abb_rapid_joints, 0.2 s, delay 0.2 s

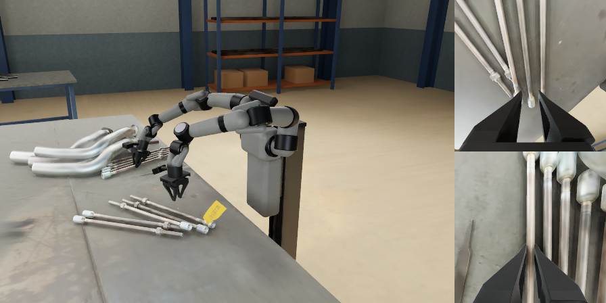R joints -79 65 -93 -57 69 23 -41, 483 -515 16, 41 15 -90, 33 -94 0, 13. L joints -105 29 -90 -84 52 61 -54, 488 108 111, -2 0 -100, -91 -40 2, 29. Torso joints 598. Base. Camera 945 1417 795, -43 -83 -34, -89 46 0
T_ROB_R: MoveAbsJ [-79.3,65.2,-93.1,-56.6,69.2,22.7,-41.5], vmax, fine, tool0;
T_ROB_R: g_MoveTo 12.9;
T_ROB_L: MoveAbsJ [-104.7,28.9,-90.5,-84.3,52.3,60.7,-54.2], vmax, fine, tool0;
T_ROB_L: g_MoveTo 28.9;
Set_torso [598.4];
Set_base [0.0,0.0,0.0];

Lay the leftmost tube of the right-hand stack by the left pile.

T_ROB_R: MoveAbsJ [-80.1,65.2,-93.1,-56.7,69.0,23.9,-42.2], vmax, fine, tool0;
T_ROB_R: g_MoveTo 0.0;
T_ROB_L: MoveAbsJ [-107.1,32.5,-92.4,-84.5,48.2,56.0,-59.4], vmax, fine, tool0;
T_ROB_L: g_MoveTo 30.2;
